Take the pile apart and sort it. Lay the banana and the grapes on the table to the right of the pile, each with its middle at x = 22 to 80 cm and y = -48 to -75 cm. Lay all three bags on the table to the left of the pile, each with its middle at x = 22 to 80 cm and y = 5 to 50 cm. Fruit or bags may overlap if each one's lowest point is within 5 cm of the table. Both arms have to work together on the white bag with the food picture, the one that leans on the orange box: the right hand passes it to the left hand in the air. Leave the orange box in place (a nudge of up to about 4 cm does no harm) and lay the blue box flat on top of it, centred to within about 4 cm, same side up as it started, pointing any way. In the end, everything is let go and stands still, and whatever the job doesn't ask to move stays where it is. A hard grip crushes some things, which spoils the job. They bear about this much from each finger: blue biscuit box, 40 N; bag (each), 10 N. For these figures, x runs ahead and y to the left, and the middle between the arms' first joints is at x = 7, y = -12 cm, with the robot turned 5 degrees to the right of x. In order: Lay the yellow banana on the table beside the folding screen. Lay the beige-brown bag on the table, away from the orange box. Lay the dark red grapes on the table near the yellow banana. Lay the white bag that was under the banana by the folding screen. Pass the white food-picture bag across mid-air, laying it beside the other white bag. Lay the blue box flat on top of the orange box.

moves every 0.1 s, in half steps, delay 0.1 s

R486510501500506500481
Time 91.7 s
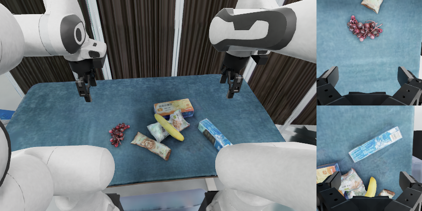C545 R562612389499600498502498400085e566526272 L436613385501600499506499400085e442527267

R472520501501512503481
R446536503503520504481
R426552503502528505500
R418562501502530505500
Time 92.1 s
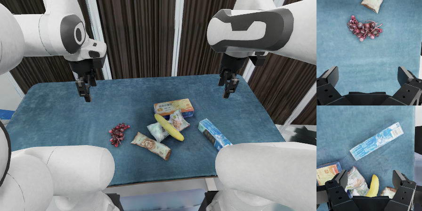C545 R558613389498600500495500400066e566526272 L436613385501600499506499400085e442527267

R414568499502532505500
R413570501501534507500
R412572503501534507500
R433558503499526506500
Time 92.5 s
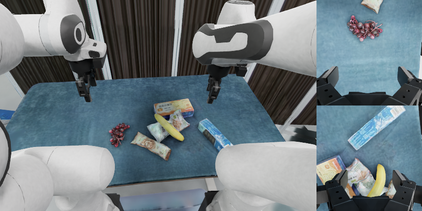C545 R546621390495600503479502402066e565525274 L436613385501600499506499400085e442527267

R433558503498526504500
R428558502499530506500
R417564503501534507500
R432556500499526506500
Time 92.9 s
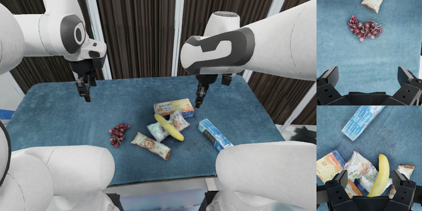C545 R538627390493600504468502405066e564524277 L436613385501600499506499400085e442527267

R430560499499526506500
R428562500499528506500
R418566501499532506500
R432558500497526505500
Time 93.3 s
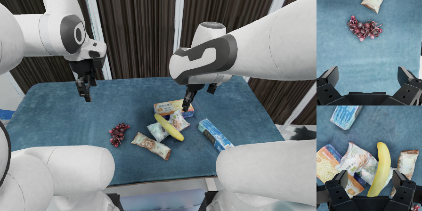C545 R526634391491599508454503411066e562522283 L436613385501600499506499400085e442527267

R432564500497526505500
R431568502499528506500
R424576502501530507500
R437566498499524506500
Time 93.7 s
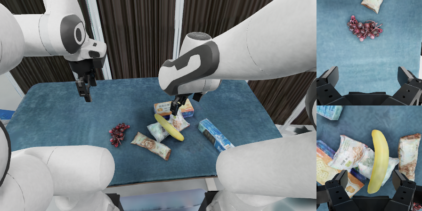C545 R518640392490599510444503417066e559521289 L436613385501600499506499400085e442527267

R451572494497518505500
R464570495495514504500
R472570497495512504500
R475566496495510504500
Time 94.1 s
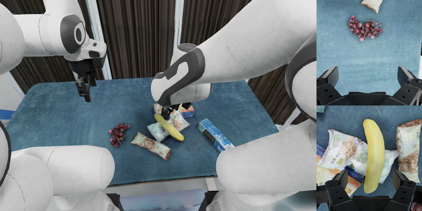C545 R512648392489599511438502422066e557519298 L436613385501600499506499400085e442527267

R480560496496508503500
R484548496496508503500
R490542497497506501500
R495536497
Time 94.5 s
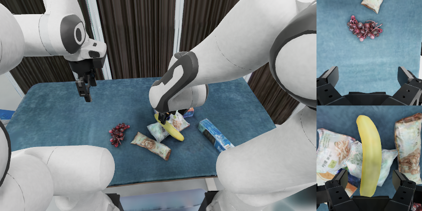C545 R509655391488599511436501423066e555519306 L436613385501600499506499400085e442527267

R498534499
R500534500
R502536501
R503534499
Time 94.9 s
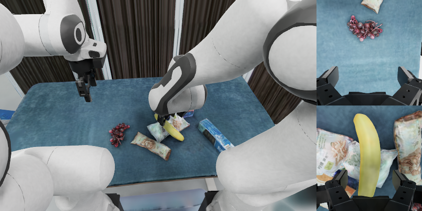C545 R508657391488599510435500424066e555519309 L436613385501600499506499400085e442527267

R503530499
R504524497
R501520498
R503516499
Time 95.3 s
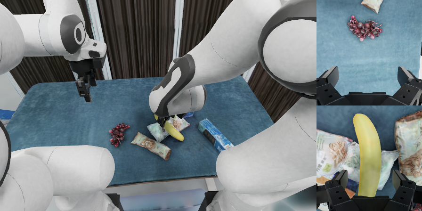C545 R508659391488599510435500424066e554519312 L436613385501600499506499400085e442527267

R503514499
R503514499
R503514499
R501512498
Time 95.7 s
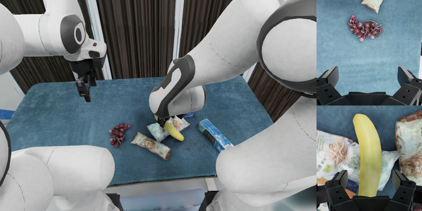C545 R508660392488599510435500424066e554519313 L436613385501600499506499400085e442527267

R501508498
hold
hold
hold
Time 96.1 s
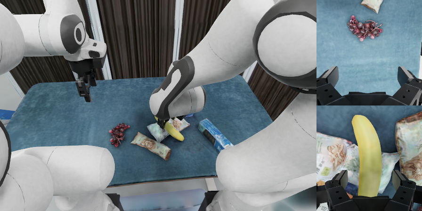C545 R509662391488599510434500425066e554520315 L436613385501600499506499400085e442527267

R500496500
R500496500
R500496500
R500496500
R500496500
R500496500
R500496500
R501506498
R504516497502502501500
R504526497
R503536495
R501534494
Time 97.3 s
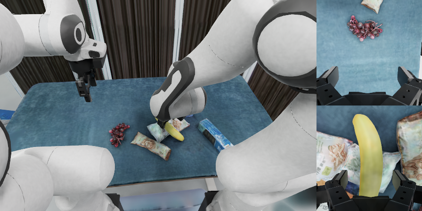C545 R509662391488599512434501425066e554520315 L436613385501600499506499400085e442527267

R500528496
R500520500
R500514500
R499512502
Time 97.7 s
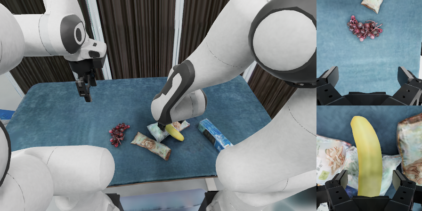C545 R509665391489599511434501425066e554520318 L436613385501600499506499400085e442527267

R499510502
R499510502497500501460
R499508502497500501460
R497506501497500501460
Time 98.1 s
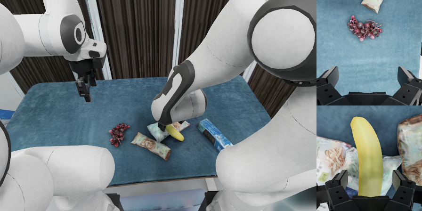C545 R509666391489599511433501425058e554520319 L436613385501600499506499400085e442527267

R496502503500500500462
R495498504500500500477
R496498503500500500481
R497498501500500500481
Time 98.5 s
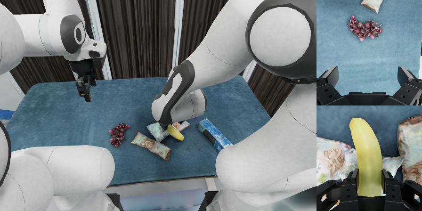C545 R509666391489599510434500425031e554520320 L436613385501600499506499400085e442527267

R500498500500500500481
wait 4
R501488498
R501474498
R501452498
R501430498
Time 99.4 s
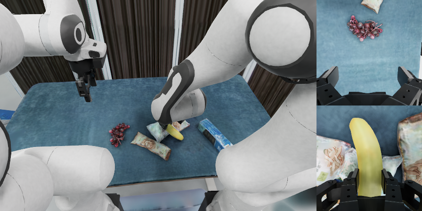C545 R509666391488599510433500425031e554520319 L436613385501600499506499400085e442527267

R504400497
R506380494
R507386490504496500490
R507400488504496500490
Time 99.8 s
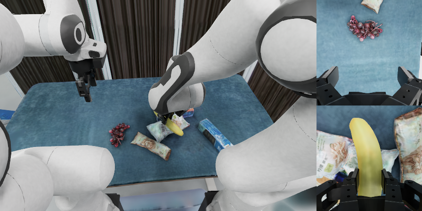C545 R508657393489599509432499427031e554519311 L436613385501600499506499400085e442527267

R506432485504496502490
R502458483503496504490
R500478482501496503490
R500486482501494503490
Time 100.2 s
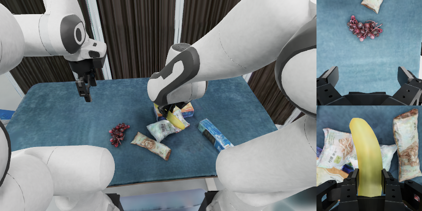C545 R509648393490599511432501427031e556519301 L436613385501600499506499400085e442527267

R502488483501494503490
R502486483501494503490
R502486483
R505488487
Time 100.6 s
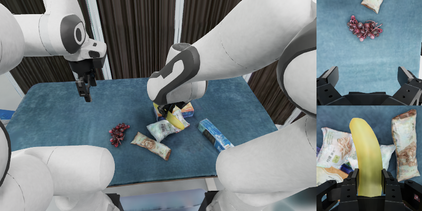C545 R508647392489599510433500426031e556519300 L436613385501600499506499400085e442527267

R507492490
R506496494
R504500497
hold
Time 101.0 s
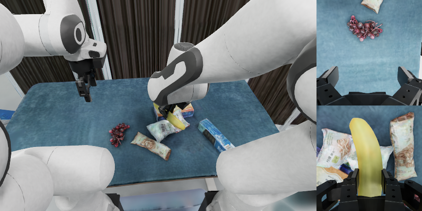C545 R509646391489599511434501425031e557520296 L436613385501600499506499400085e442527267

R498502504
R498502504
R498502504
R498502504
R498502504
R498502504
R498502504
R498502504
R511504513498502499490 L507506499500502500479
R525504520499504497490 L513514498500504500479
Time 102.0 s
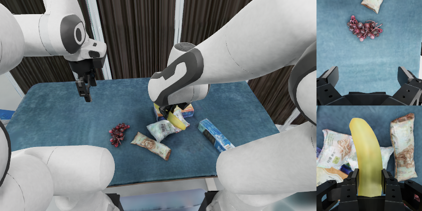C545 R509646391489599511434501425031e557520296 L436613385501600499506499400084e442527267

R552506535499506493490 L525526495500508500481
R573508546498506490490 L538538493500512500500
R580510550498506487490 L542544493500514500500
R584510554497506485490 L550550491501516498500
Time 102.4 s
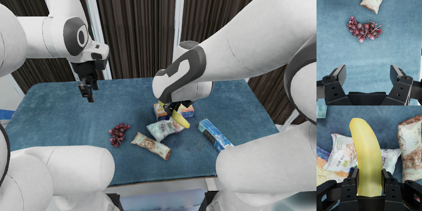C545 R516646394491599511431502427031e557520296 L438615384500600499503499400064e441527267

R583512556497506485490 L555554491499518497500
R582514558497506485490 L560558489499520497500
R560514546497506489490 L549548492500516496500
R559514547497506489490 L551550493498516495500
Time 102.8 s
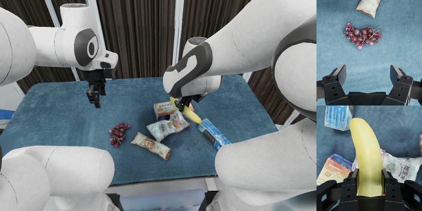C545 R529646401498599512429507430031e556519299 L444621383498600500496500400064e440527267

R564514550498506487490 L554552493498516495500
R574514556499508486490 L558558493498518495500
R560512546497510489490 L549550492497514496500
R560514548497510489490 L552552492497516496500
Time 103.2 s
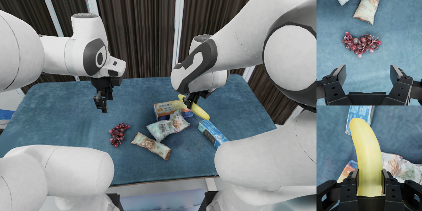C545 R539647406503599511429510431031e556519304 L449626382498600501489501401064e439526268

R564514550498510487490 L554554493496516495500
R574514558499512486490 L559558491497518494500
R557514546498510490490 L549550492497516494500
R560516548498512490490 L550552491496516495500
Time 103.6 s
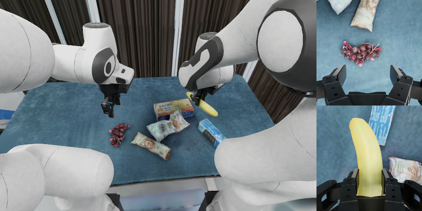C545 R549647412509599511427514433031e557519309 L456632381498600501482501402064e438525271

R564516550497512489490 L552554492497516496500
R574516556498512487490 L559560491497518496500
R558514549498510490490 L550550491497514496500
R560514553498510490490 L551552489496516495500
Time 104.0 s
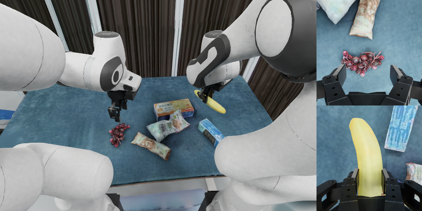C545 R559648417514599510425517436031e559519315 L462638381498600501475501403064e438523275

R564516555499510488490 L551554489496516495500
R575516558500512487490 L558560488496518495500
R558514549501510489490 L548552487496514495500
R561516551498510490490 L550554486496516495500
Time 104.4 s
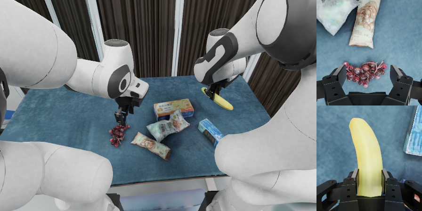C545 R569648423519598509424520438031e563520321 L468644380498600501468501405064e439522281

R567516554499510488490 L552556487496516495500
R576516561500512487490 L557560487497518496500
R560514553501510489490 L548550487496514495500
R562522554501510489490 L548556487496514495500
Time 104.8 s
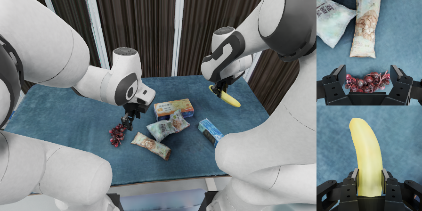C545 R579649428524597508423524440031e566521327 L474650379499600502462501408064e440520288

R566526556501510489490 L548558487496514495500
R574530560500512487490 L552564487495516497500
R557526551501510489490 L542554486495512497500
R549546549503510490490 L539562487495510497500
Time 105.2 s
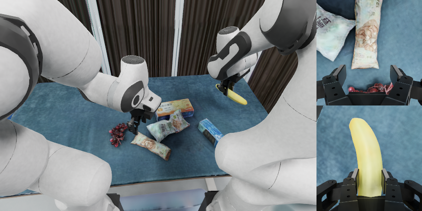C545 R589651434529596506422527443031e570523334 L479656378499600502456501410064e443519295

R542566545503508490490 L534566491495510497500
R543582543503508490490 L536574492496510498500
R528570537503506495490 L529562493496508498500
R513574534504504497490 L523558494496506498500
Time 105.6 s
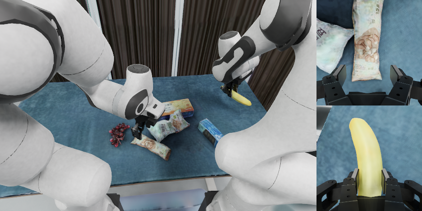C545 R598659437533594504422530445031e575527342 L484665377500600502451501413064e446519305

R501568532505502498490 L515550497
R496564529506502497490 L513544500
R493560526508502498490 L511540501
R491552525508502498490 L510536503
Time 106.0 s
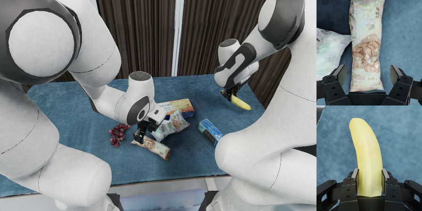C545 R599667438534594503422530446031e578531348 L485670376501600501450501413064e449519312

R492542523507502499490 L508530502
R492534523505500498490 L507526504
R492530523505500498490 L505524503
R492528523508500498490 L504524505
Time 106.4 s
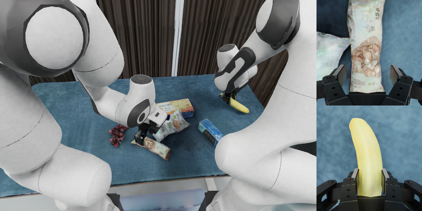C545 R599672438533594502421529445031e579533352 L485673376501600501449501414064e450520316

R492530523508502498490 L503524504
R491532520508502498490 L502524505
R491530520507502499490 L502522505
R490524522507500499490 L502520505
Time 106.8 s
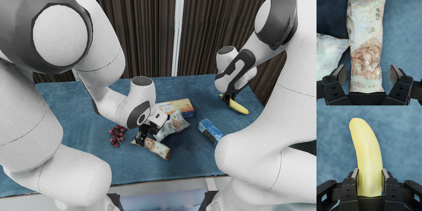C545 R599674438534594503421530446031e579535353 L486674376501600501449501414064e451520318

R490518522507500499490 L502516505
R491514520508500498490 L500514504
R491512520508500498490 L500512504
R491512520507502499490 L500512504
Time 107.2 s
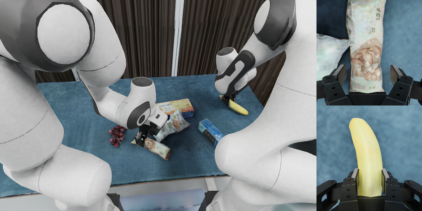C545 R599675439534594504422531446031e580535354 L486675376501600501449501414064e451521319

R492512516 L500512504
R495508513 L501510503
R498506508 L502506501
R498506504
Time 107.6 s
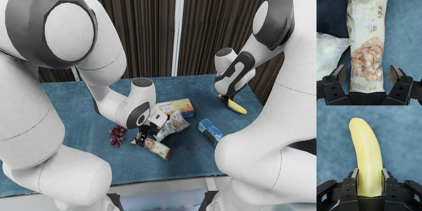C545 R598676441535594505421532447031e579536355 L486676376500600500450500413064e451521321

R497506501
R496506498
R496506498
R496504498
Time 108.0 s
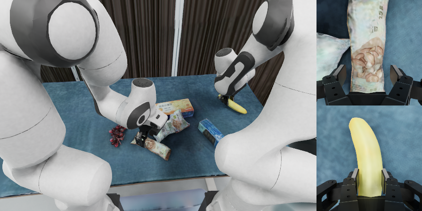C545 R598676441534594506421532447031e580536355 L486677376500600500450500413064e452521322

R496504498
R496504498
R496502498
R497502496
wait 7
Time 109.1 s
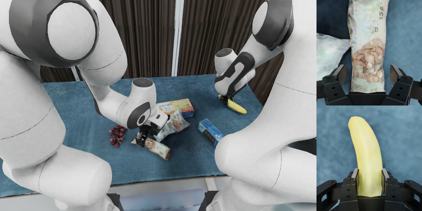C545 R598677441534594506421532447031e580537356 L486676377501600500450501413064e452521322

hold
L497500496
L497502496
L497502496
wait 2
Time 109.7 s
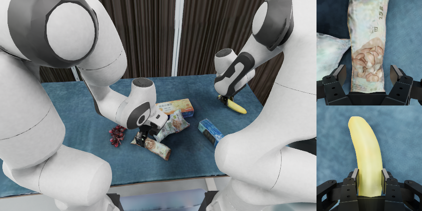C545 R598677441534594506421532447031e580537356 L486676376500600500450500413064e451521321

hold
hold
R501498498498500499540 L501510498
R501498498498500499540 L502522496
R501498498498500499540 L502532496
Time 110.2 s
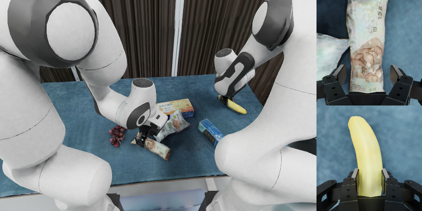C545 R598677441534594506421532447040e580537356 L486677376500600500450500413064e452521322

R500496500501500498536 L503542499
R503476506501500498523 L504540502
R504460509501500498511 L503534504
R504430509 L502528505
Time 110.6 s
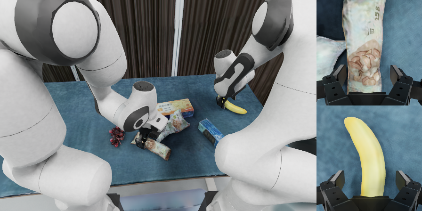C545 R597678440533594505420531448075e579536355 L485679375499600501450501413064e452522324

R509400509 L504522509
R512396507500494496500 L504518509
R514384503500494496500 L504518509
R514380496500494496500 L505518507
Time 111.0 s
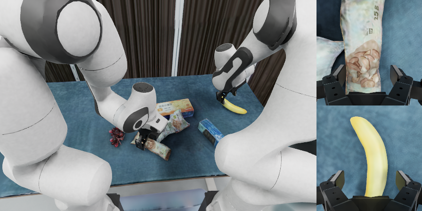C545 R596668442533594505420531449075e577533351 L485680375500600501450501413064e452523326

R513398489499494497500 L506514506
R515410485499494497500 L508510506
R514424482496494498500 L507504504
R512444482496494498500 L506498501500502500482
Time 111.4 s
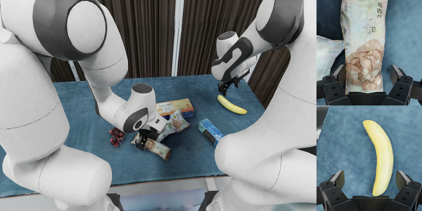C545 R597658443534594506420532449075e575529346 L485682376500600500451500413064e453524329

R511460483496494498500 L503494499500502500482
R510472485498494499500 L501494498500502500484
R510478485498494499500 L496494498
R511478488498494499500 L497494496
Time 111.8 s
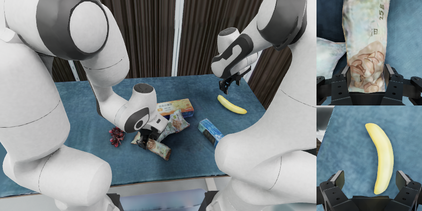C545 R597654443534594505420532449075e574528343 L486682376501600500450500413046e453524330

R510476490498494499500 L497494496
R509478491 L497494496
R506482492 L497494496
R504490493 L497494496
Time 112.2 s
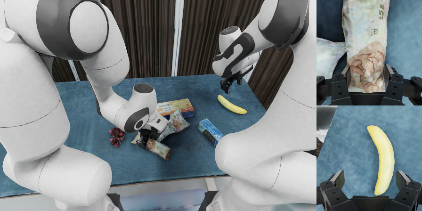C545 R598652442534594506421532447075e574527342 L486682376501600500450500414046e453524330

R500498496 L497494496
L497494496
R499506502 L499484497
R500504504 L498472499
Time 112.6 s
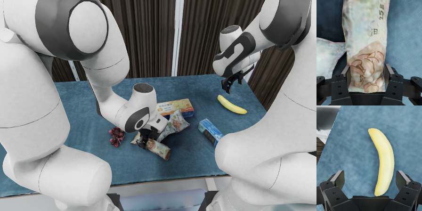C545 R598651441534594506422532447075e574526340 L486682376501600499450500414046e453523328

R500504504 L496452498
R500504504 L494434499
R500504504 L490444502
R500504504 L487444502
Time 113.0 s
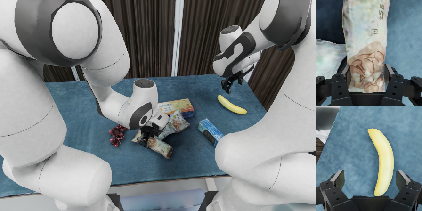C545 R598651441534594506422532447075e574526340 L488675376501600498449499414046e452521320

R500504504 L486450501
R500504504 L487456500
R500504504 L491460500
R500504504 L493466501
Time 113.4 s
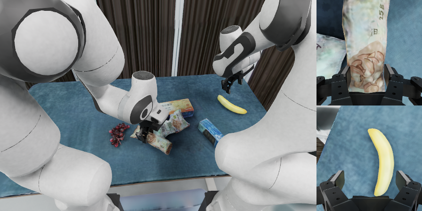C545 R598651441534594506422532447075e574526340 L487669376501600499450499414046e449519312

R500502504 L496476500
R500502504 L496480498
R500502504 L497482496
R500502504 L497482496
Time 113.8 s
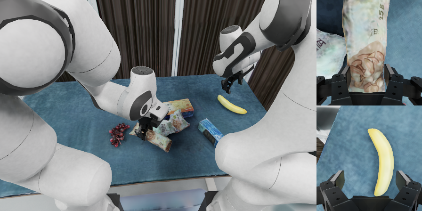C545 R598651441534594506422532447075e574526340 L486665376500600499450500414046e448519306

R500502504 L499480497
R500502504 L498484499
R500502504 L498488499
L498494499
